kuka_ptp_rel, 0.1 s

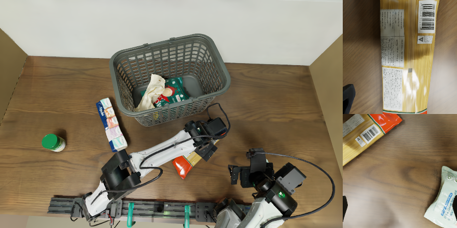R joints -48 49 39 -61 -27 -49, 170 -324 148, 53 7 -85, 11 -99 -1, 104. L joints -58 127 110 -61 -2 -14, 261 -161 96, 15 -15 -98, -70 -72 1, 104. Camera 70 -45 893, 38 1 -93, 4 -100 0

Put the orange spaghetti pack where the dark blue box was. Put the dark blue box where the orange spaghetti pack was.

R: GRIP(105.2)
L: PTP_REL {A1 0.01, A2 0.07, A3 0.12, A4 -0.11, A5 0.05, A6 -0.01}
L: GRIP(104.7)
